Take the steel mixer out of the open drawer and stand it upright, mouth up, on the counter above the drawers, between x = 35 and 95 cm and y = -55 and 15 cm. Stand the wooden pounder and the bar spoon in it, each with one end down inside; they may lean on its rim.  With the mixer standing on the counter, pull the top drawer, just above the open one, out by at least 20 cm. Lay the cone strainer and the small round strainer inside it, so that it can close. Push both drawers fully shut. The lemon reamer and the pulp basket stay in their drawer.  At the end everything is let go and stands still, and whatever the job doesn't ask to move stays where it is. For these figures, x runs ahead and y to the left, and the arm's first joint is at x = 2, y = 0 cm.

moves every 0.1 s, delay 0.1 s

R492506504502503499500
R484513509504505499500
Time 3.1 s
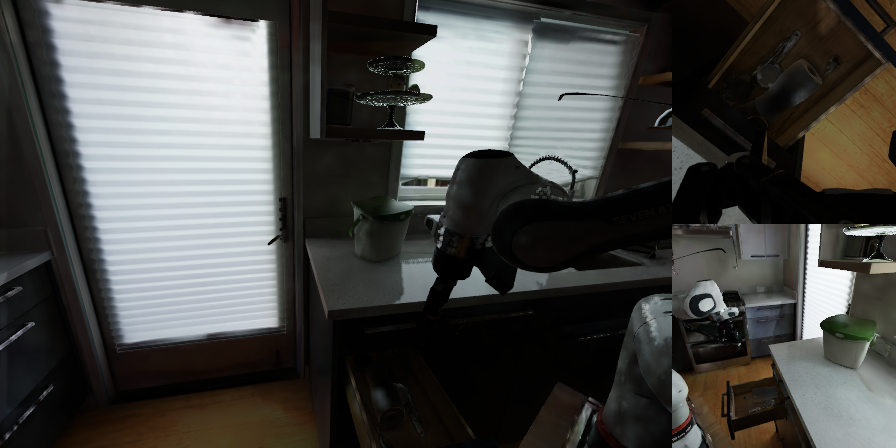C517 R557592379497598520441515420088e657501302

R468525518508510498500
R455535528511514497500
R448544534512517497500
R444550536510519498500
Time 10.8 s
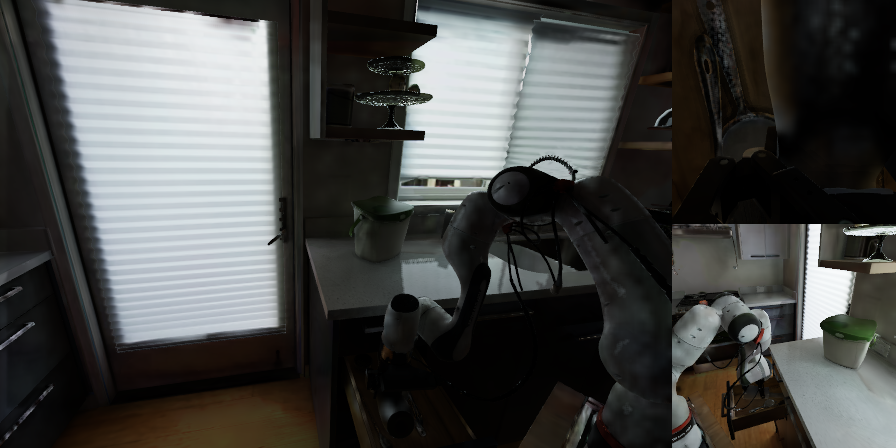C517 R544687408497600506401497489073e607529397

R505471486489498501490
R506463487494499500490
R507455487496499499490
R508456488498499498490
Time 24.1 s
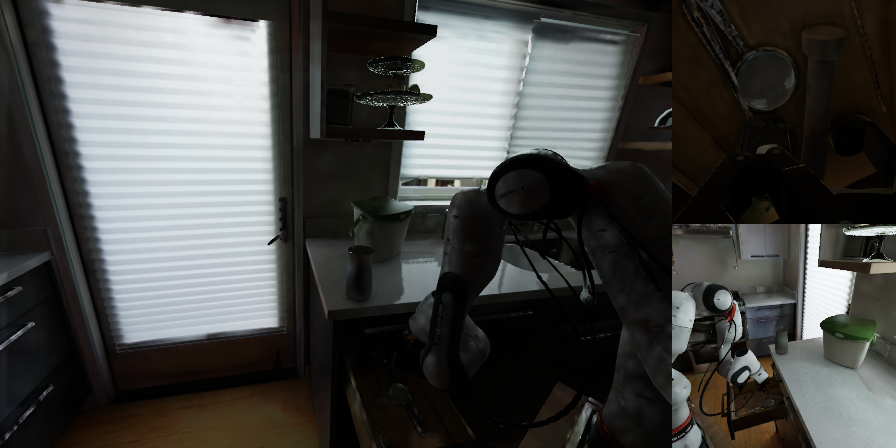C517 R550671419480592533405474516058e584517369

R500503501
hold
hold
hold
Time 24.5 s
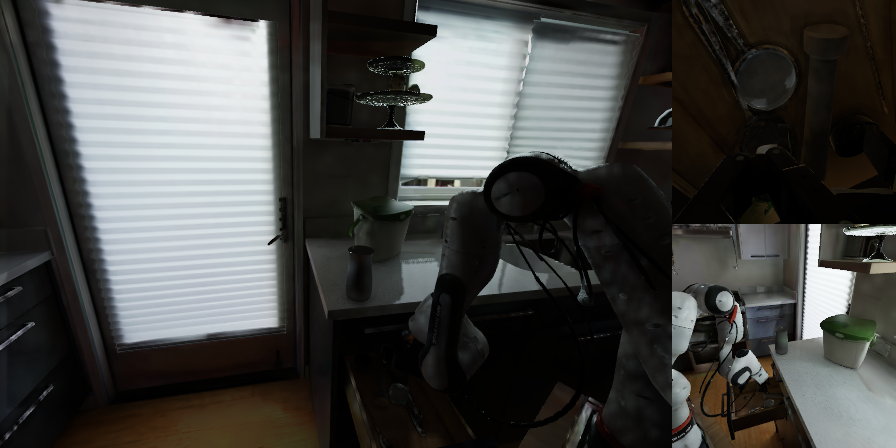C517 R550672420480592533405474516058e584518370

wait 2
R498502503
R495505506500499500500
R492511512500498499492
R489517516499497499492
R490523516499497499494
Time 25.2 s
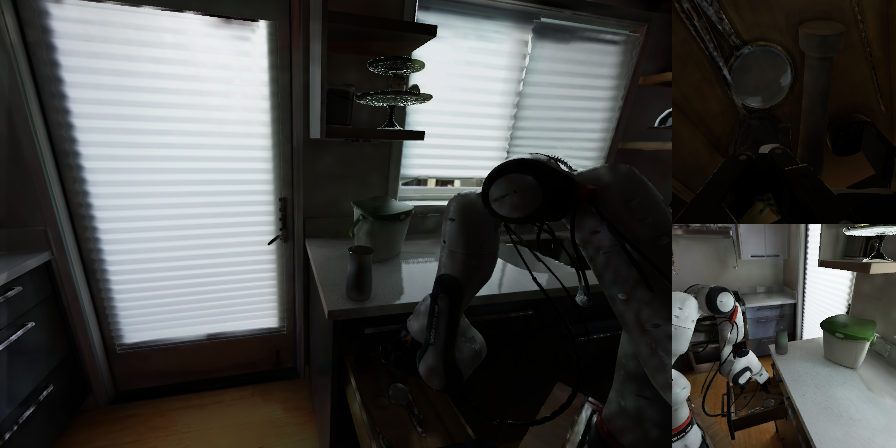C517 R549672422480592533405474515053e583519371

R491528514
R492530511
R492531509
R491533509
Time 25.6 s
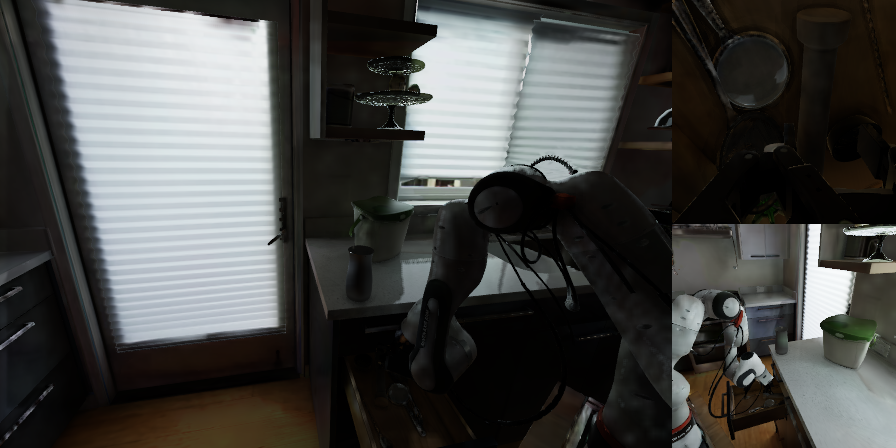C517 R547679426480592533404474514050e580525375

R490536510
R490533510
R491531510
R492524508
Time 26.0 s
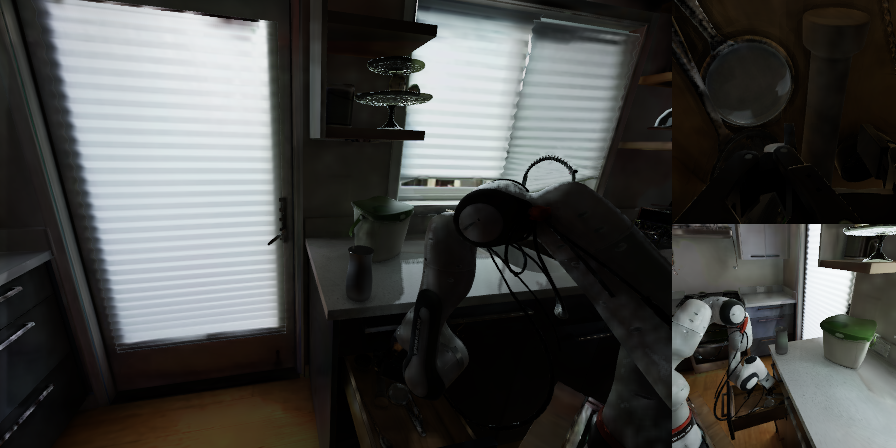C517 R545687428481593533404475514050e577533379

R493519507
R493514505
R494510504
R495508502
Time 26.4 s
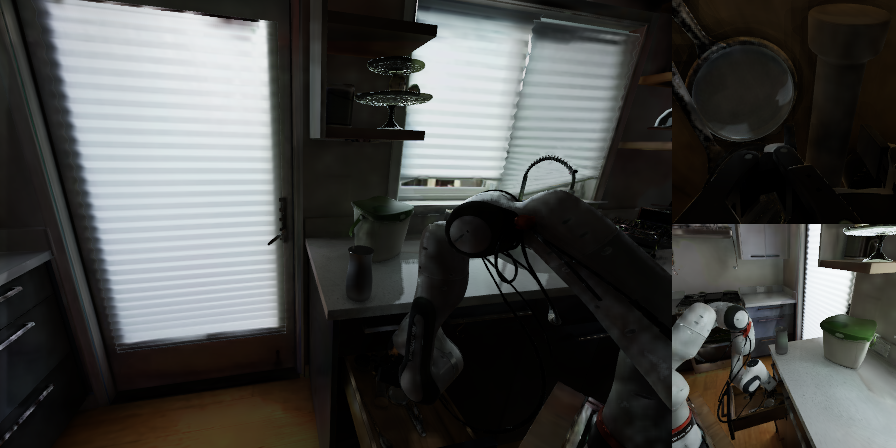C517 R544693430481593533404475514050e575538381

R496506501
R496504501
R497503500
R497502500
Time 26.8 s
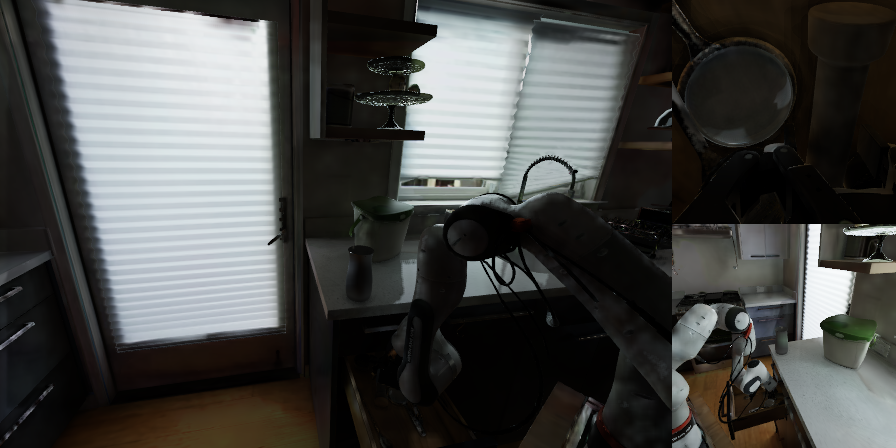C517 R543694431481593533404475514050e575540381

R497501499
R498501499499499501460
R498501500499499501460
R499501500499500501460
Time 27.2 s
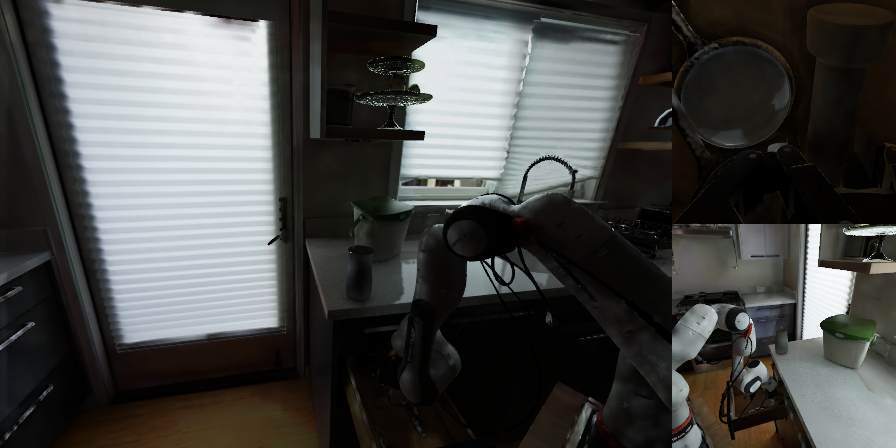C517 R543694431480593532404475512041e575540382

R499501500500501501464
R500501499500501501468
R500501499500501500468
R500501499500501500468
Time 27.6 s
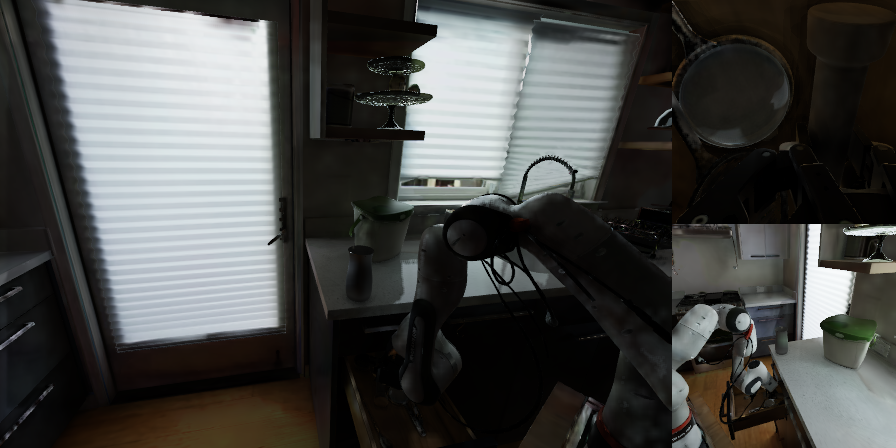C517 R543695431479592532404474512032e576540383

hold
hold
hold
hold
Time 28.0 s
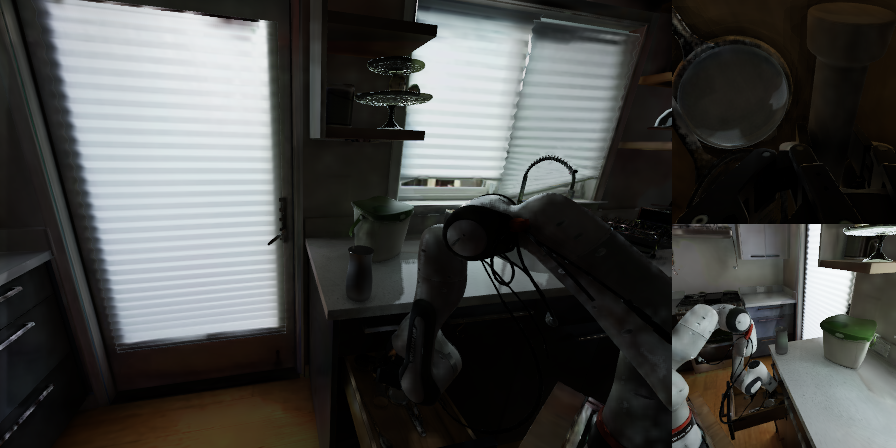C517 R543695431479592532404474513032e576541382

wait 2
R500498497
R500496495
R500492490
R500487486499500498490
R501484479498500497490
R502480473497500495490
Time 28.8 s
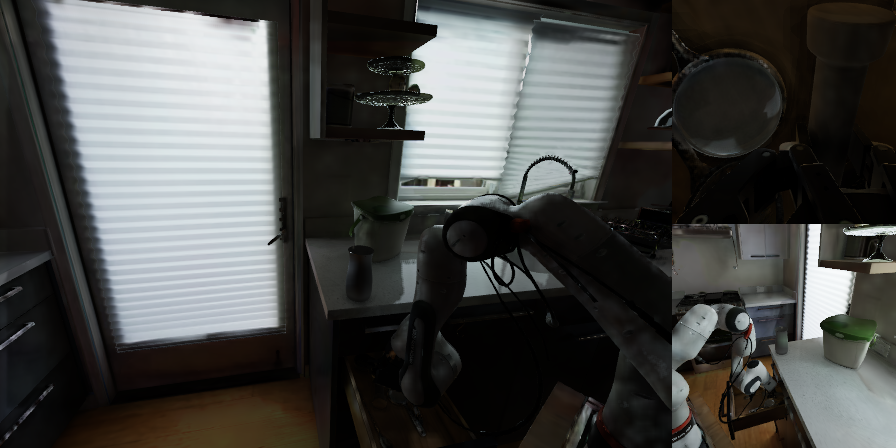C517 R541694429479592532404474513032e575540381

R502477468494500493490
R503474464492500491490
R504469463490499489490
R506465462488499487490
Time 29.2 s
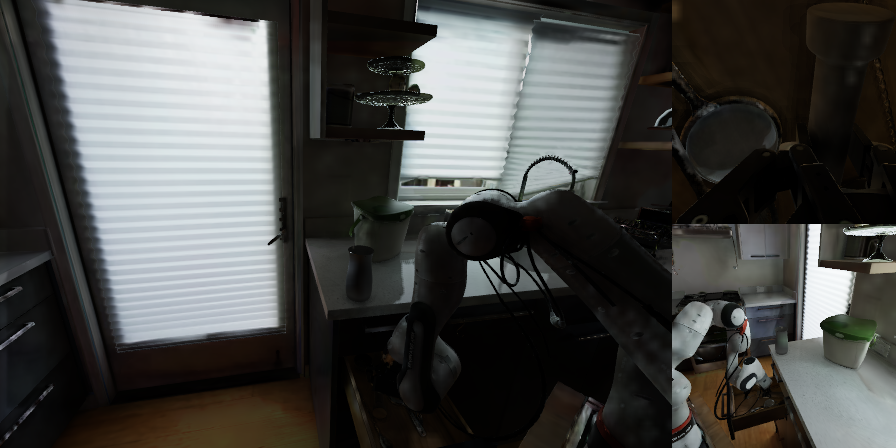C517 R540693420483595526403479512032e573536375

R507463462486498486490
R507461462485497485490
R508464469487498488490
R508468475490498490490
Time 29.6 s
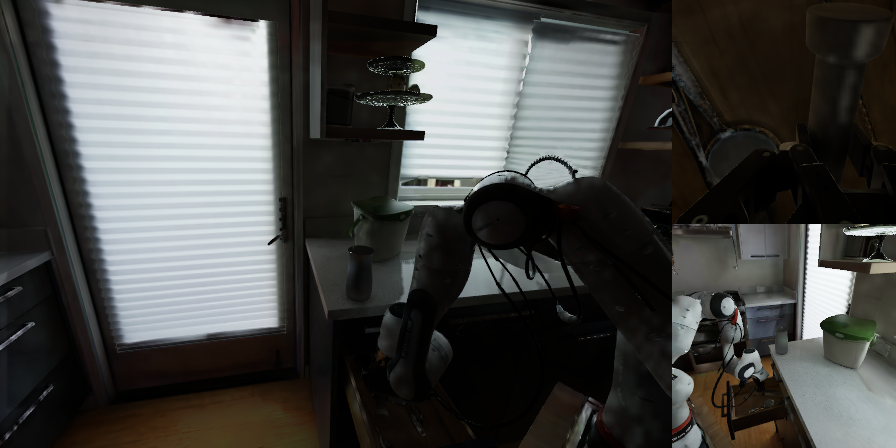C517 R539688409496599514401494511032e573527366

R509475484493499494490
R509481490496500496490
R509485494497500498490
R508487496
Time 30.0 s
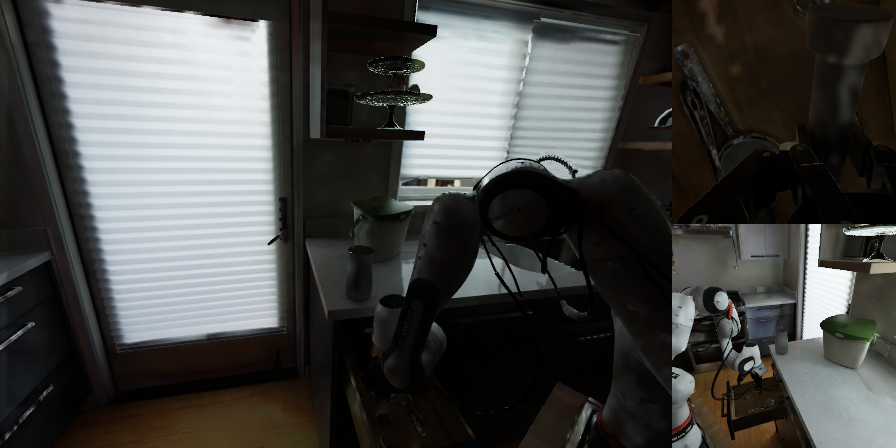C517 R539684405502600508400501509032e575522362

R507487497
R506486497
R504486498
R503489498
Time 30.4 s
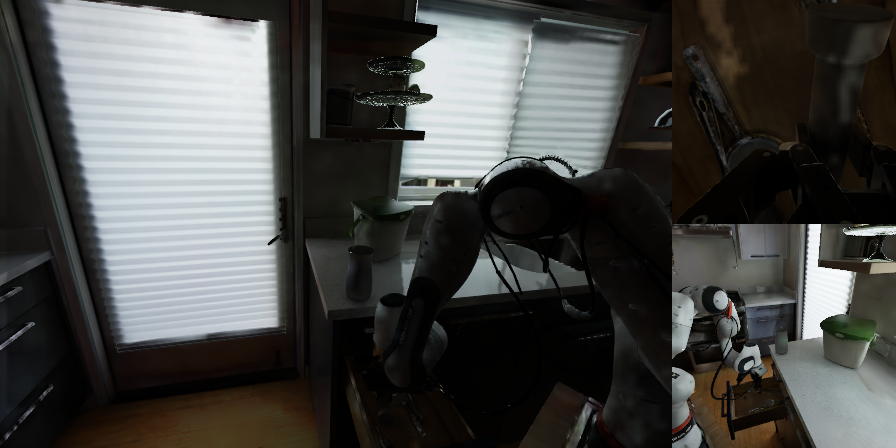C517 R541683404503600507401502510032e576520361

R501493498
R501498499
hold
R500503501
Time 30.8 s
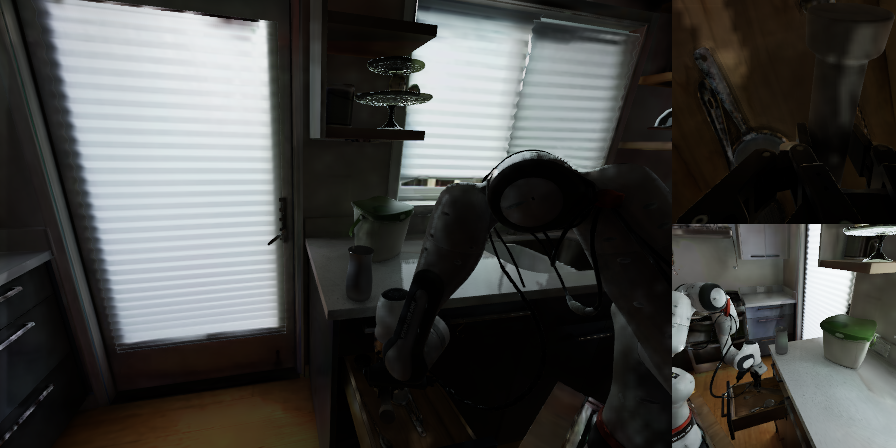C517 R541680404502600506401502510032e578518360

R499503501
R499503502
R499503502
R499503502
R499503502
R499503502
R498503502
R498503502
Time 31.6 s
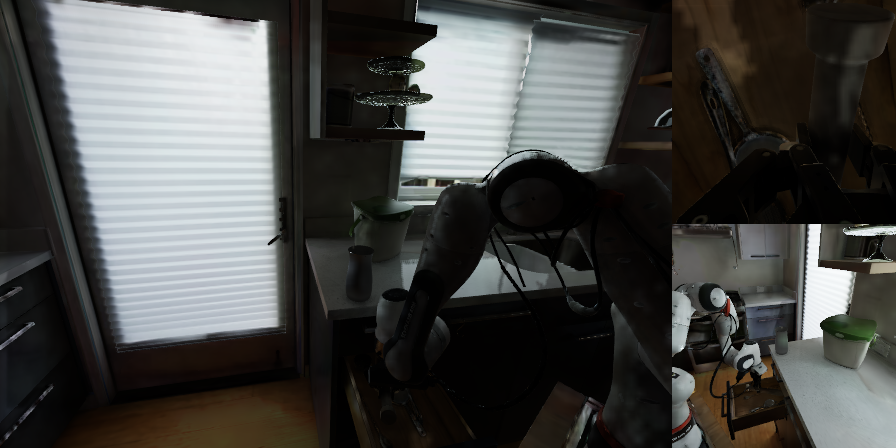C517 R542680403503600506400502510032e578518360

R497502502
R497501502
R498500501
hold
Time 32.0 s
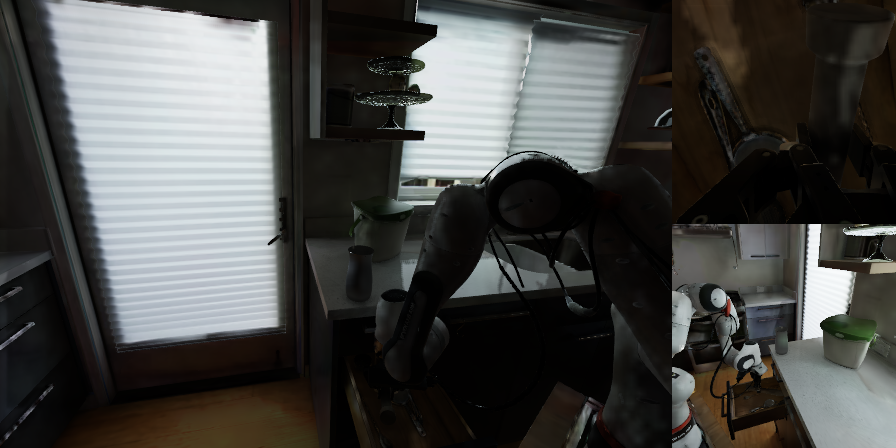C517 R541681404503600506400502509032e577518361

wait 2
R501495492497499499490
R502490484494497498490
R505479468486493496490
R506468454480490494490
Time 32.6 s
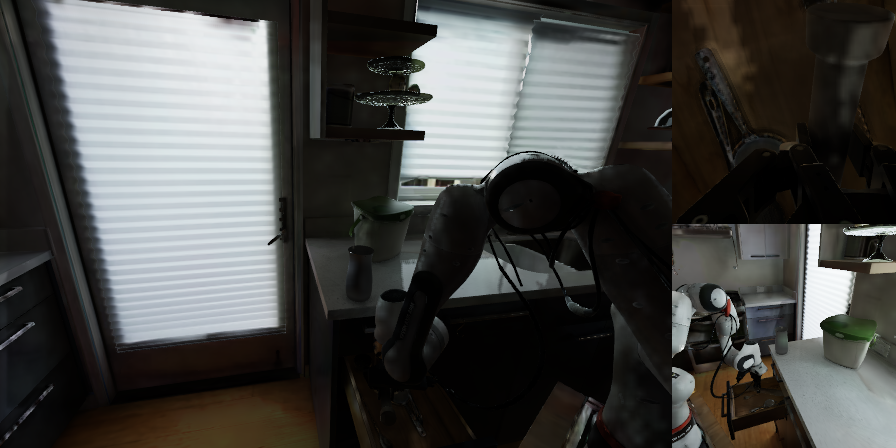C517 R542681402504600504400504508032e578518361

R505457449474489495490
R505450450472489496490
R504444457472491499490
R502441462472493502490
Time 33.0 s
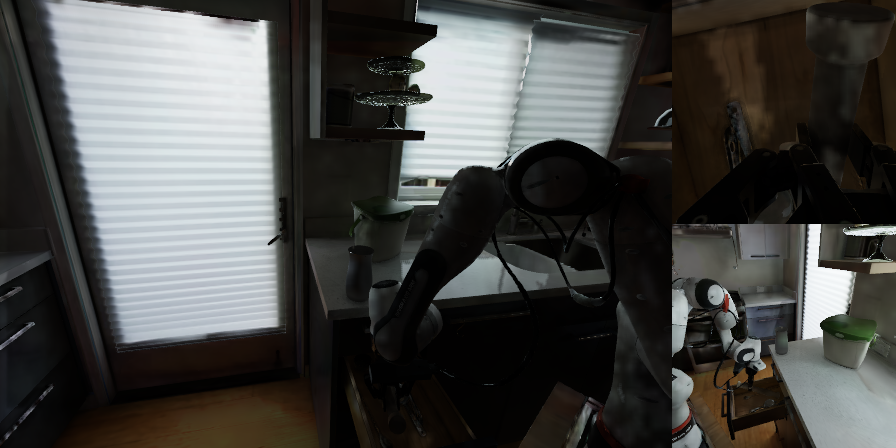C517 R542673388511598481401511496032e585512361

R497434470476499507490
R492428475480505510490
R488421482487511514490
R486416486491515516490
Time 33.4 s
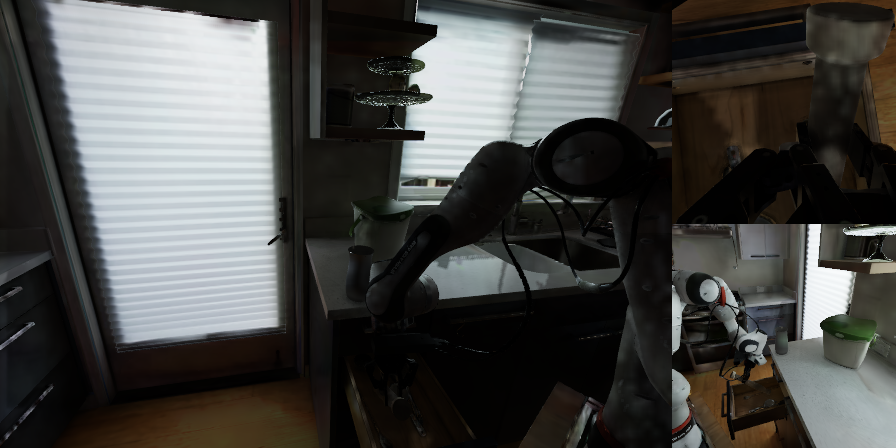C517 R539657380505591459400503494032e596504359

R488414488494518517490
R491414488496519517490
R495415490496520515490
R497416493495521514490
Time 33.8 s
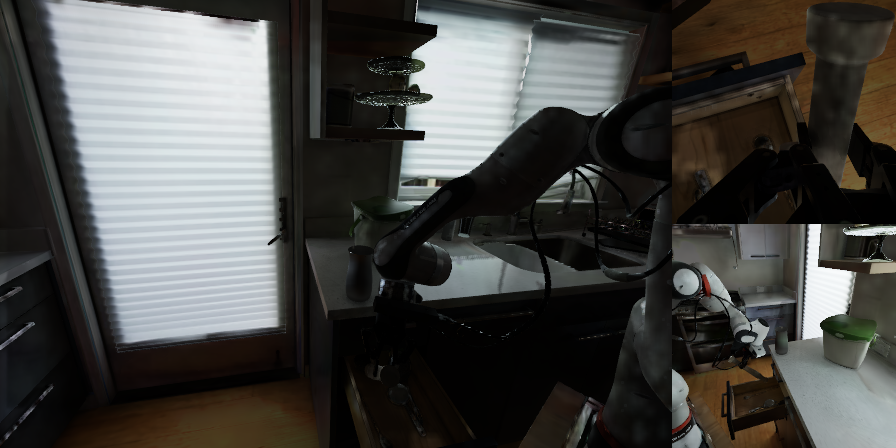C517 R531634379480587455402485513032e609496351

R499417497493523511490
R500418502492525509490
R502420508490526506490
R503421511488526504490
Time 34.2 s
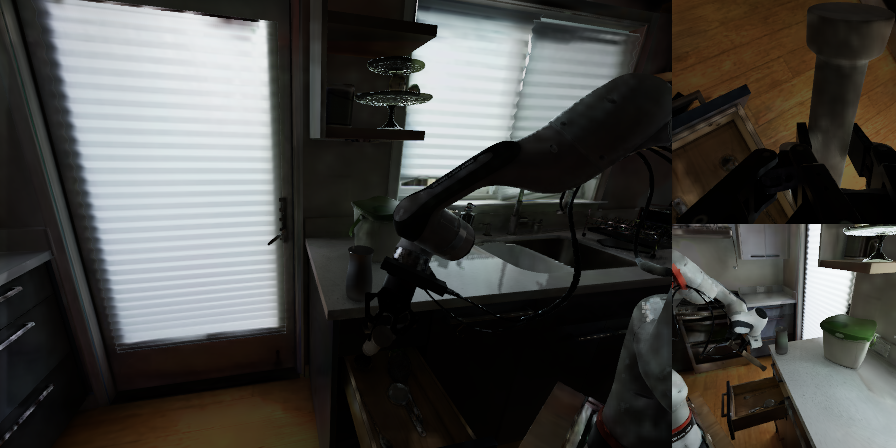C517 R526611380458580457410472535032e624491339

R505423516485527502490
R505424519484527500490
R504424524482528499490
R502424526482528498490
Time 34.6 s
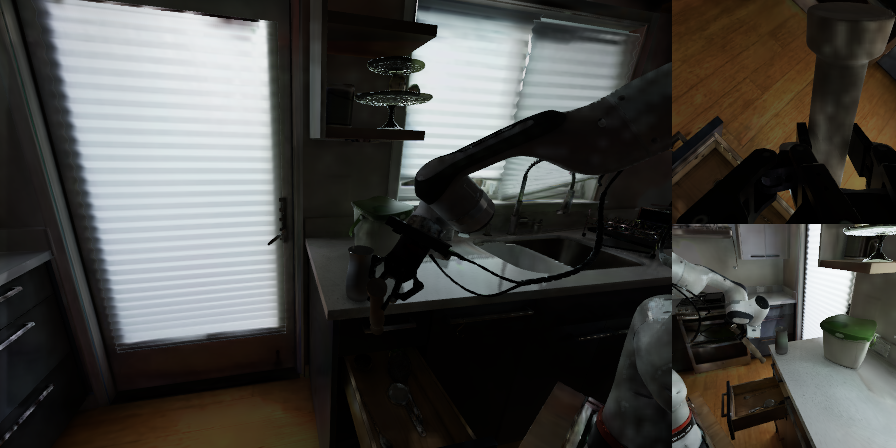C517 R525589385444573460424474559032e634491330

R501425527481527498490
R501426528480527498490
R501427529480527498490
R501428530480527498490
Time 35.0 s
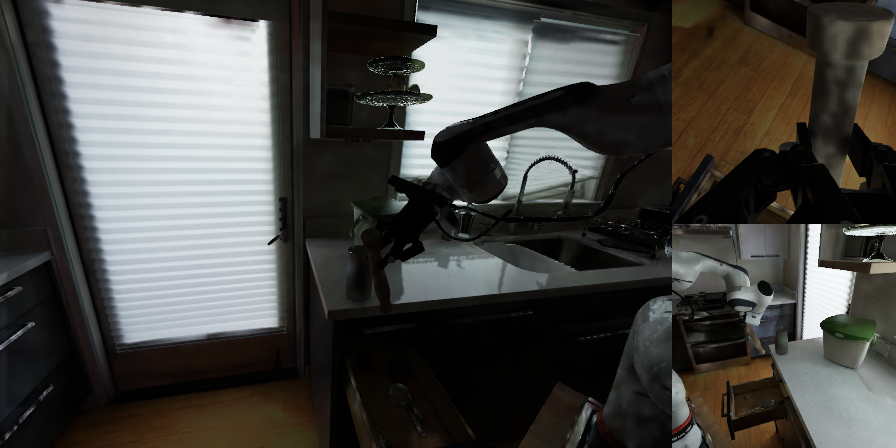C517 R523567394433566465443485581032e639491326

R501429532481526499490
R501430533481526500490
R500433538482525502490
R499436542483524504490e492499498
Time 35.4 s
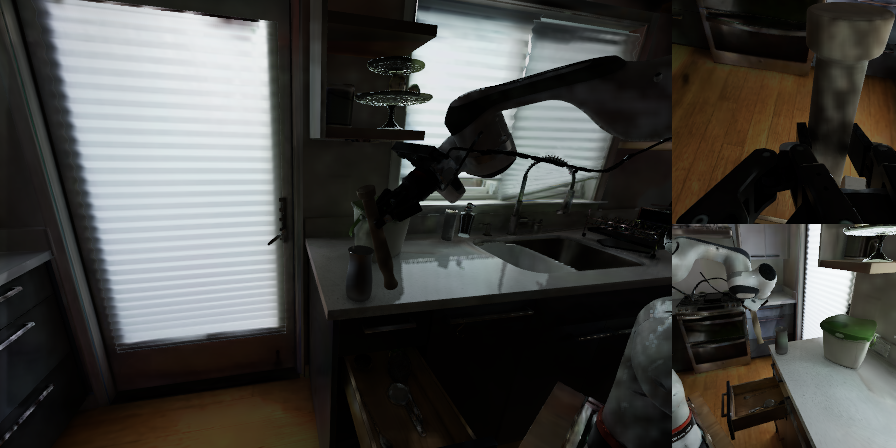C517 R522546405424559474466497594032e641491324

R498443550486522507490e488498504
R497450557489521509490
R493463566494518513490
R490473574499516516490
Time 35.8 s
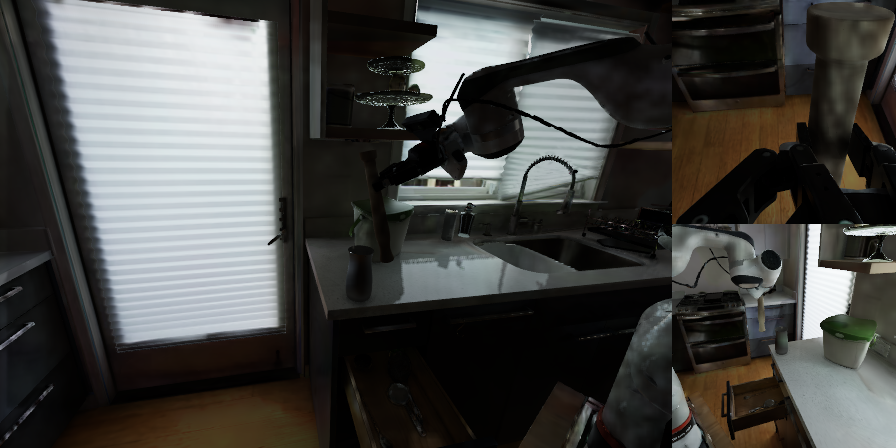C517 R522527418414548485485505599032e640491325

R490484570502512516490
R492491564504509514490
R494495550504507510490
R494495538503505507490
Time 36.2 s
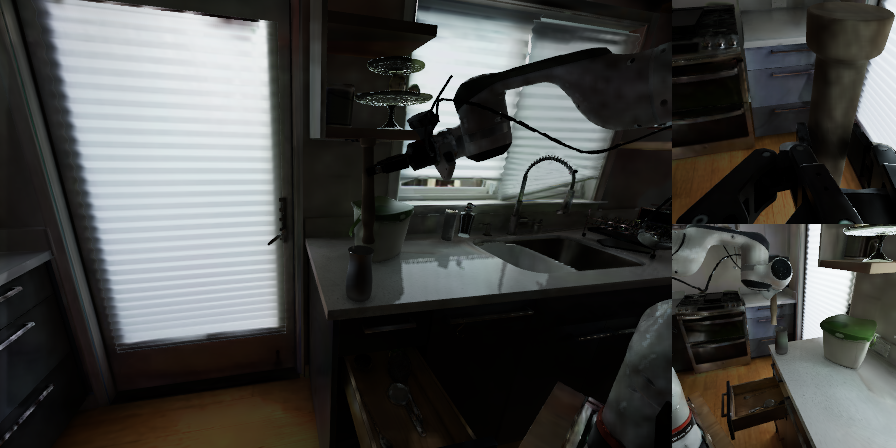C517 R520522435405532496496502600032e636491331

R496495524502504504490
R497495515501502502490
R499496509
R500497507
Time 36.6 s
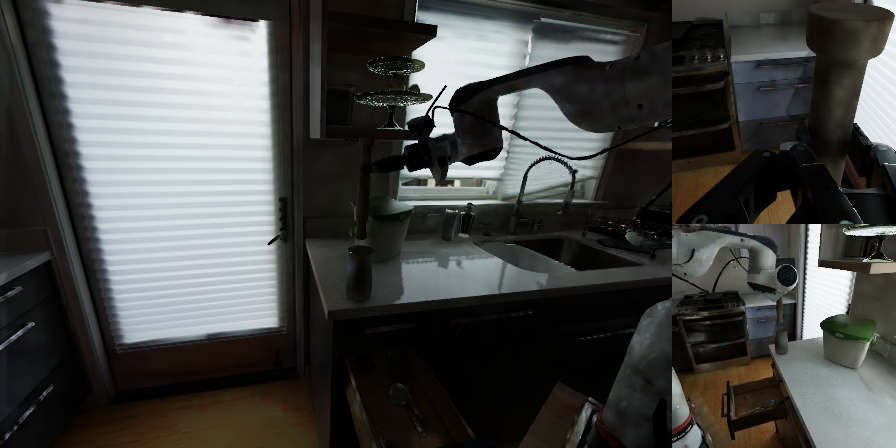C517 R518521442404527498498500600032e633491335

R500497506
R501498506
R501499506
R501500505
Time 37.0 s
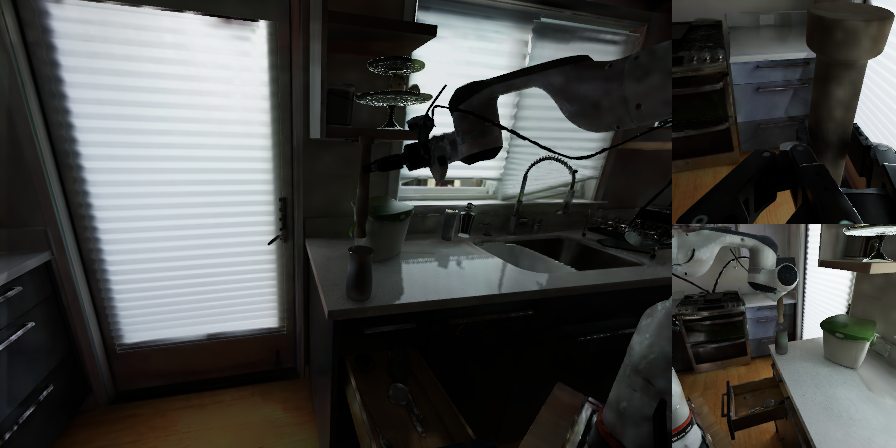C517 R518521442404527499499499600032e633491336

R500500503
hold
hold
hold
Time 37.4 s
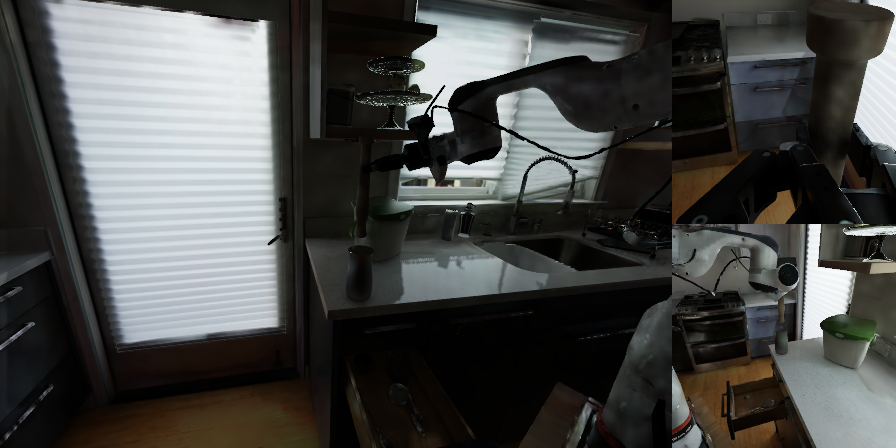C517 R518521443404527499499499600032e632491336

hold
R500506499
R500511499
R500522499
R500532498500501501490
R500540497
R501544495
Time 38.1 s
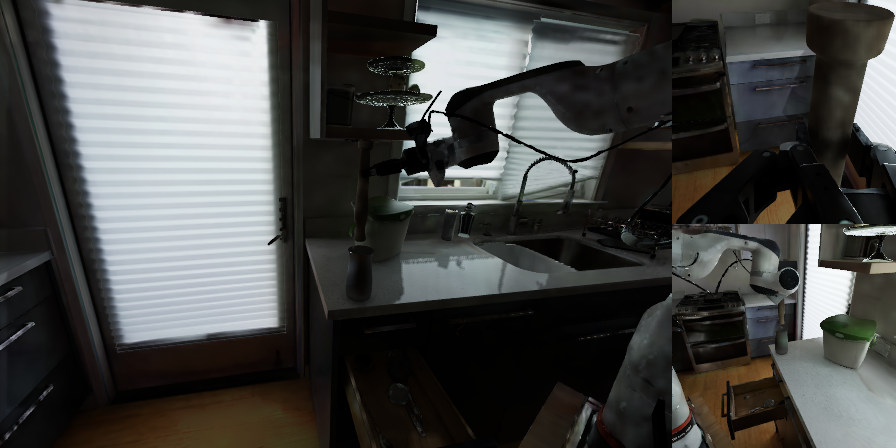C517 R518525444404527500500502600032e632491337

R500547494502499498490
R498548494502499497490
R495551494502499494490
R493555494503499493490
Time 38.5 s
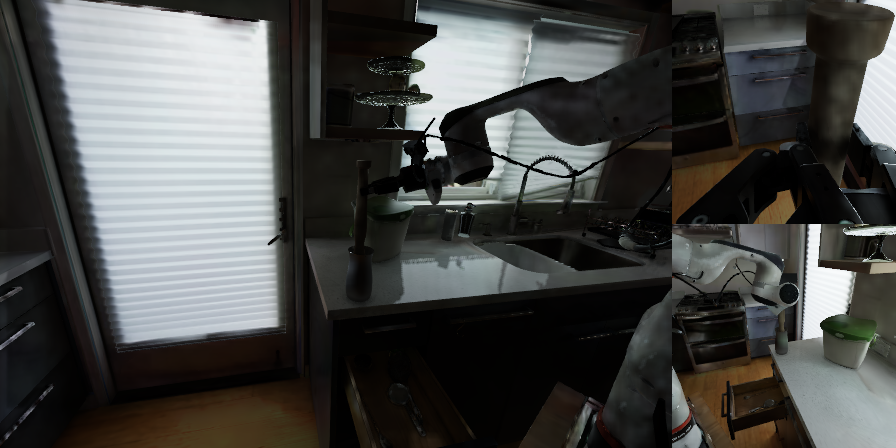C517 R518538445404529500501503600032e630491340

R491557494503499492490
R491559493503499491490
R491553494503498492490
R492547493503498493490
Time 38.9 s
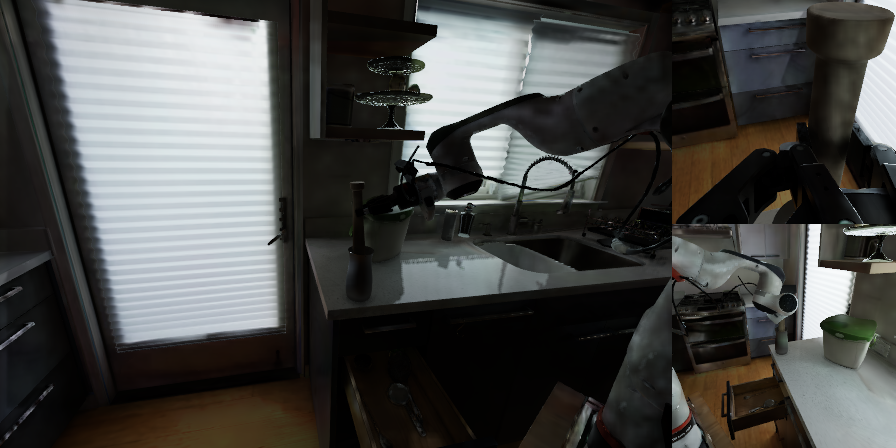C517 R515554445407536501502503600032e626492343

R494537494503498494490
R496531494503498495490
R498523493503498496490
R499518493503498497490
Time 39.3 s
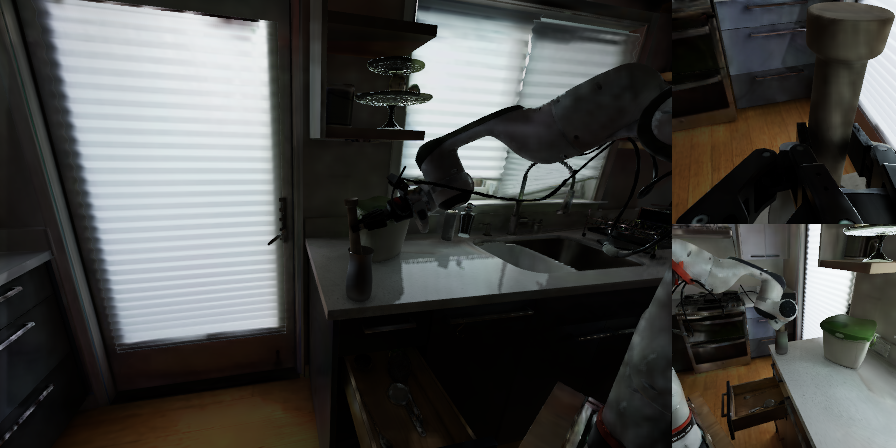C517 R513565445409542500502503600032e623492347

R499514493503498497490
R500512493503498498490
R500510493503498498490
R500509493503498498490
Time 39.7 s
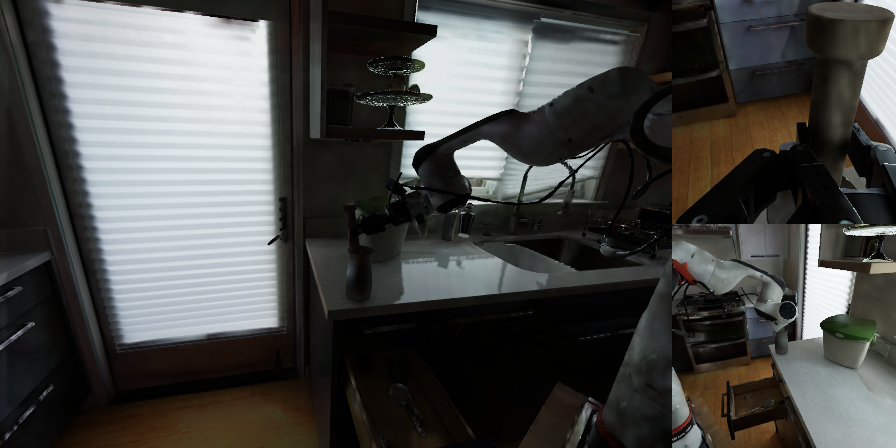C517 R512569445410543500502503600032e622493348

R500508493503498498490
R500506492504498498490
R500505492504498499490
R500504492503498499490
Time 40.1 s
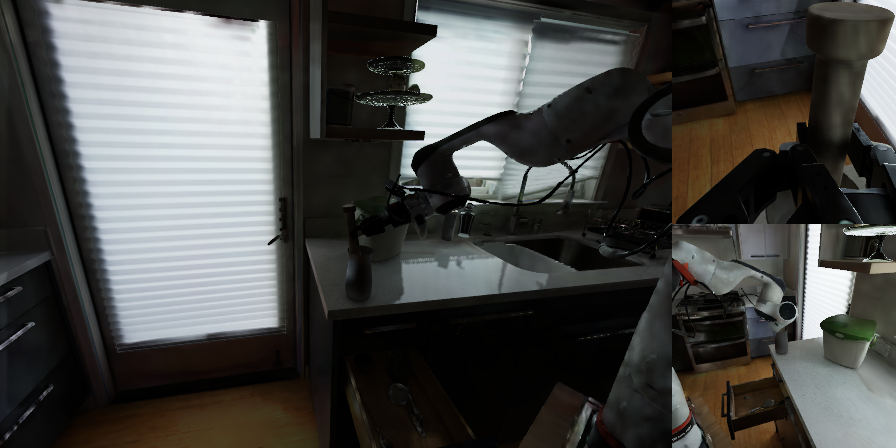C517 R512570445410544501502503600032e621493349

R501504492503498499528
R501504493502498499528
R502502494502498499528
R503502496501499499519
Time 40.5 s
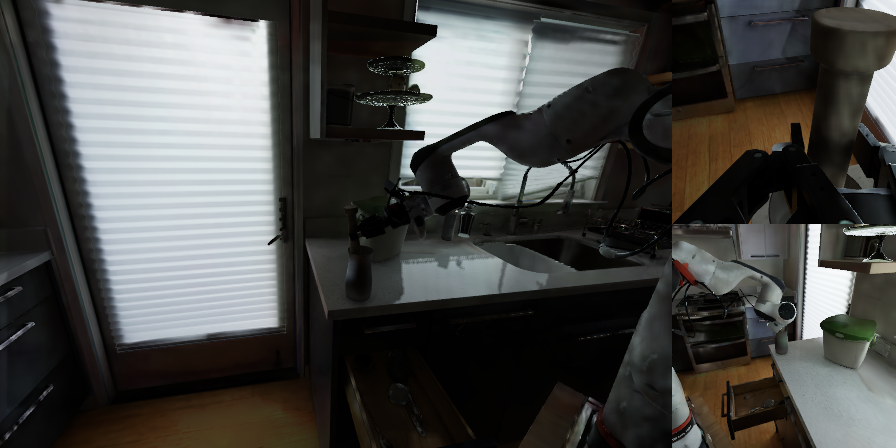C517 R512570444410544500500501600046e621493348

R504502497501500499510
R504501498
R503500498
R502500499
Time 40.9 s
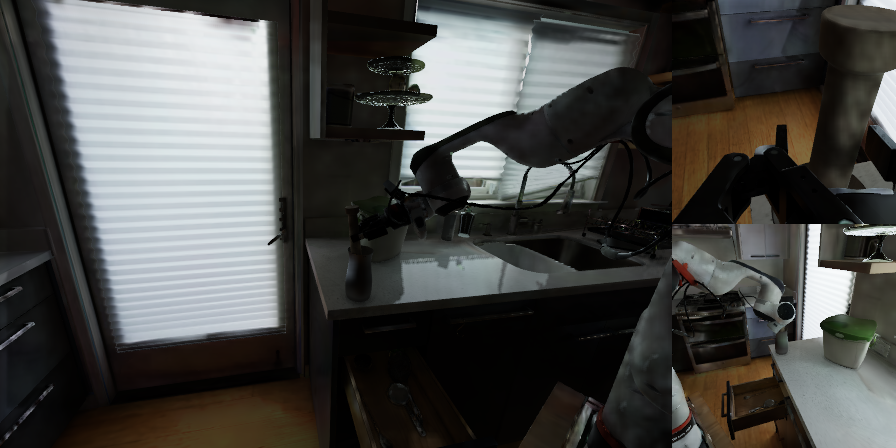C517 R512571443411545500500500600060e621493348

hold
hold
hold
hold
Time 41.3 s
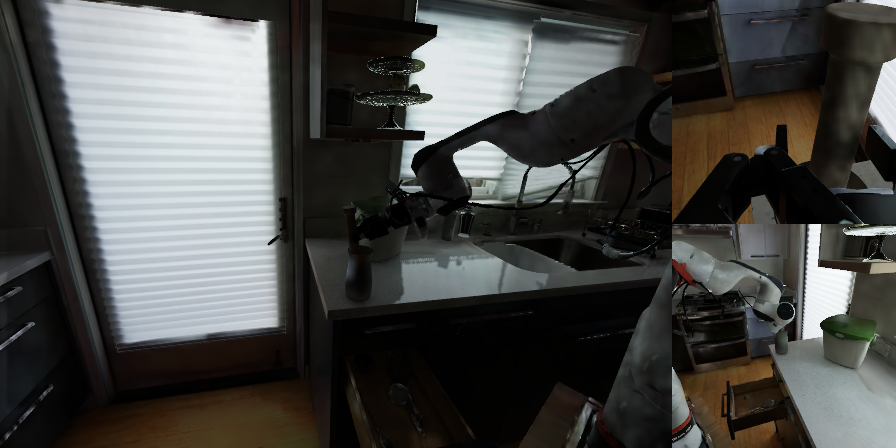C517 R512571443411545500500500600060e622493347

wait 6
R507497501
R514493501
R530489496501498499500
R542486490502496498500
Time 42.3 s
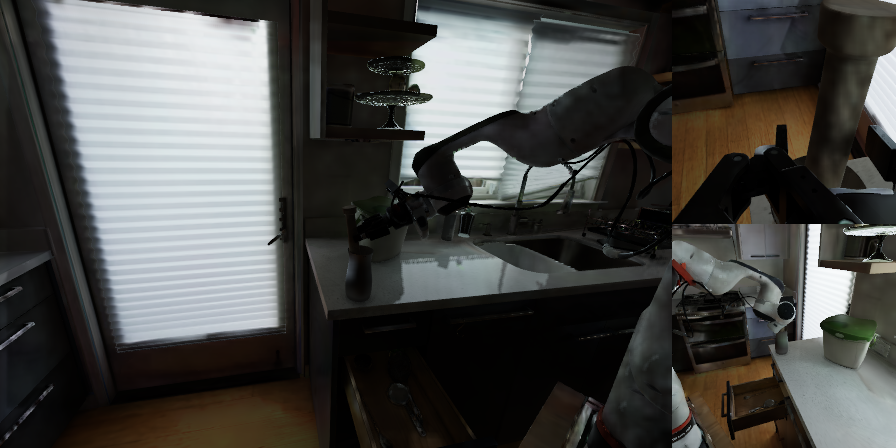C517 R514571444411546501500498600060e623492347

R553491477505491494500
R559498466508486491500
R560508456511482487500
R559515449514479485500
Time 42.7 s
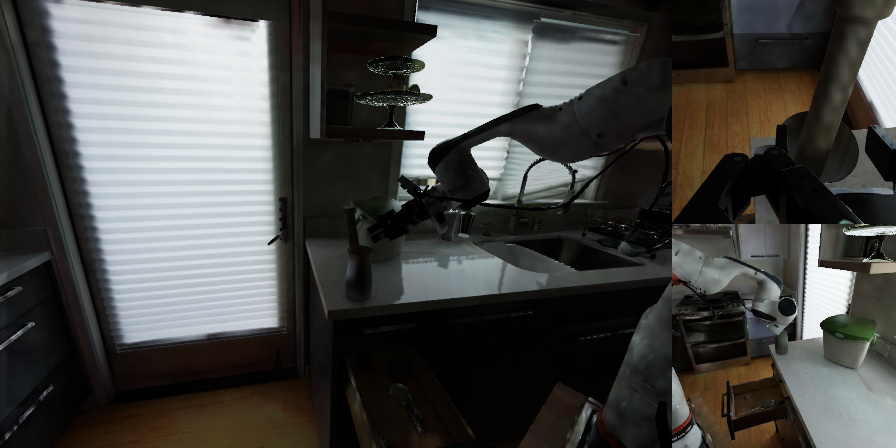C517 R528570441416554498492491599060e629491341

R557523447515477484500
R555527447516475484500
R551534451516475484472
R547539454517474484472
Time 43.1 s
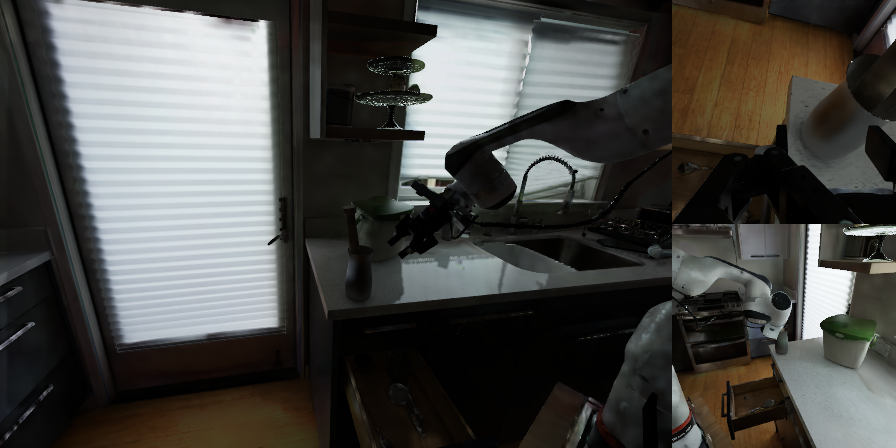C517 R545578429429570491468479592058e636491331

R541547459516474484476
R536553463517473484486
R529560471517474484500
R524566476517474484500
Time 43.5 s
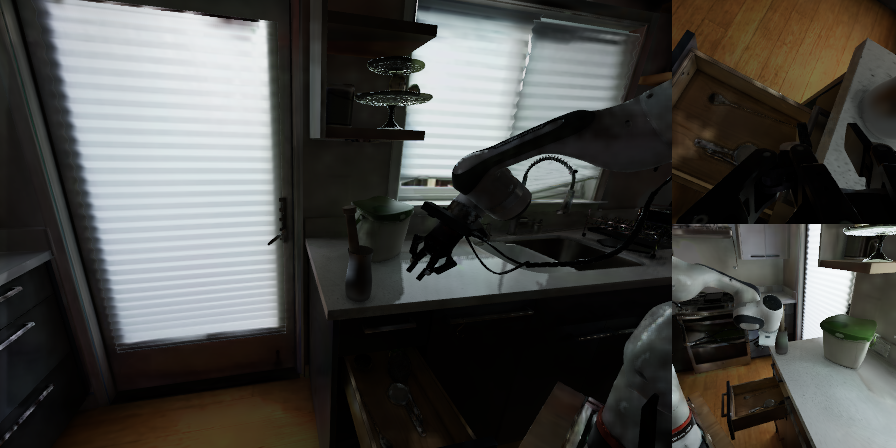C517 R556592417445582487441473576032e639491326

R519570481517474485500
R515574485516474485500
R510577489515474486500
R506580491514474486500
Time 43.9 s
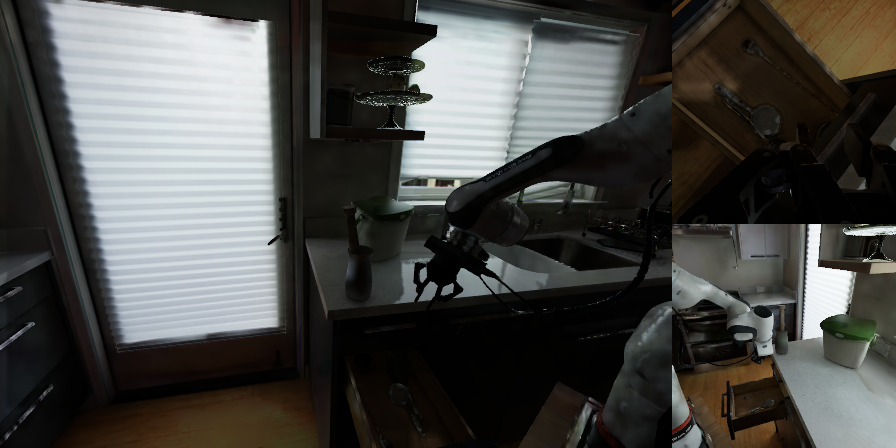C517 R562611412461592490420472553032e636491328

R504581493513474486500
R504582494512474485500
R503582495512475485500
R503583495512475486500
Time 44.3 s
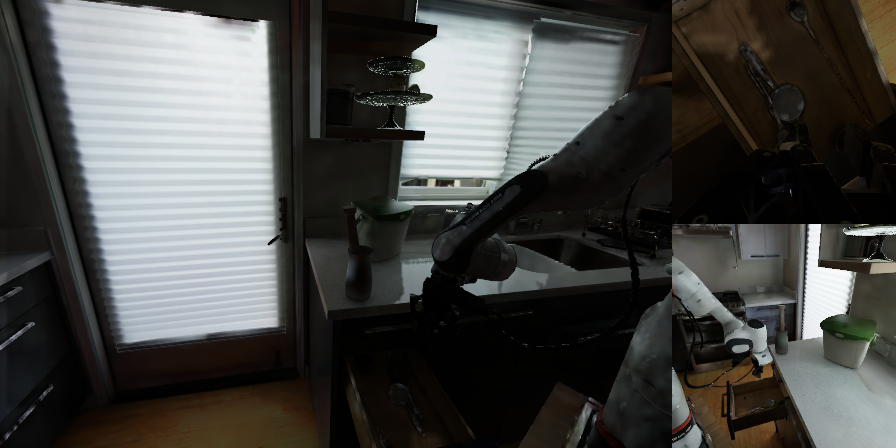C517 R564633409477597497406478527032e626491339

R502584494512475486500
R503585493512475486500
R502576494510479488500
R503567496508484490500
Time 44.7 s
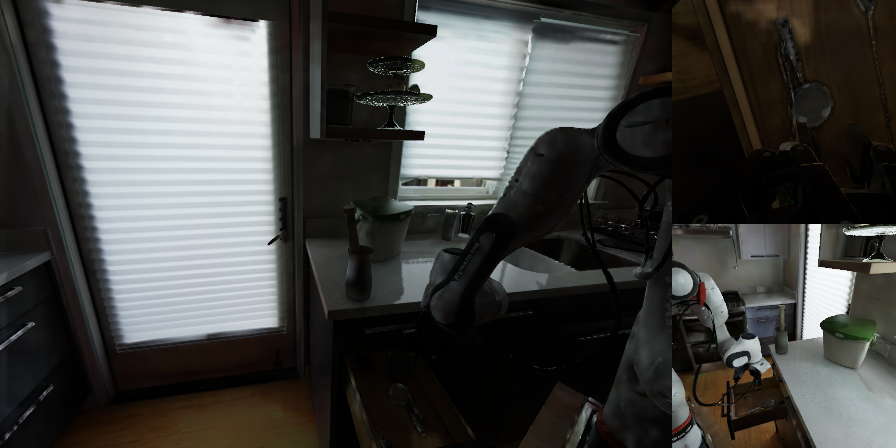C517 R564654407490599507401490498032e610497354

R503551499506489492500
R501538503504492494500
R500524506503496496500
R500515507501499497500
